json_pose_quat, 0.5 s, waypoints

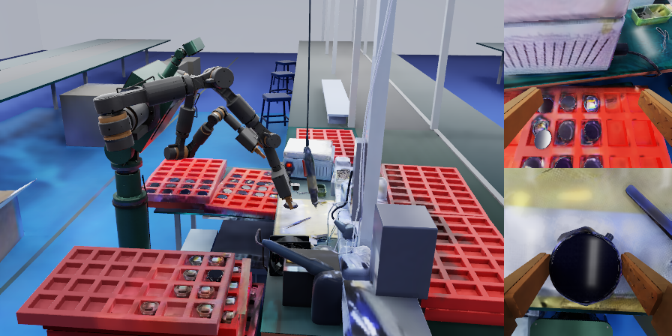R 535 -63 43, 37 3 -93, 6 -100 -1, 48. L 402 353 105, 74 -10 -67, -14 -99 -1, 72. Camera 564 -1775 810, -10 93 -34, 99 10 0
{"right": {"position": [0.535, -0.063, 0.043], "rotation": [0.009, -0.982, -0.027, -0.187], "gripper": 0.048}, "left": {"position": [0.402, 0.353, 0.105], "rotation": [0.023, 0.911, -0.069, 0.407], "gripper": 0.072}}

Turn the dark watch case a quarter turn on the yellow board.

{"right": {"position": [0.527, 0.009, 0.032], "rotation": [-0.023, -0.974, 0.129, -0.187], "gripper": 0.043}, "left": {"position": [0.399, 0.272, 0.116], "rotation": [0.003, 0.964, -0.039, 0.264], "gripper": 0.071}}
